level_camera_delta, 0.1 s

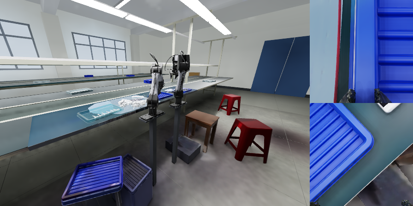R 219 126 1306, -3 86 51, 100 0 6, 50. L -18 342 1259, -47 77 44, 69 1 72, 14. Camera 371, 0 32 95, 100 0 0

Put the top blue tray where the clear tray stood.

R500500500500500500500 L500499499499500500540
